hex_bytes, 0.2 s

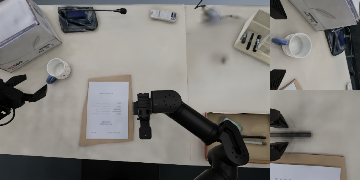R -19 948 38, 0 100 0, -100 0 -4, 34. L -496 824 173, 29 72 64, 91 0 -41, 108. Camera 977, -6 99 15, 100 6 0

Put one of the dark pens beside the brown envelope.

81375A6207FE803807AE7800800800800800800000
